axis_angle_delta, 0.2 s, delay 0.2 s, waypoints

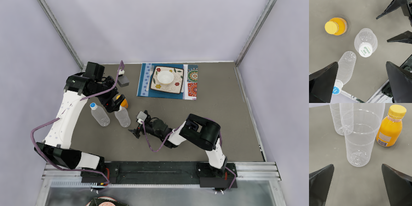R 236 130 83, 45 89 -10, 89 -45 5, 85. L 274 205 264, 32 -39 -87, -83 -55 -6, 86. Camera -141 -25 964, 50 4 -87, 1 -100 -4

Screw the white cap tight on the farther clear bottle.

right position: -0.6 -1.0 2.2; rotation: -0.20 -0.94 0.29 7.9; gripper: 8.7
left position: -1.8 1.6 0.2; rotation: 0.13 -0.65 0.75 3.5; gripper: 8.6
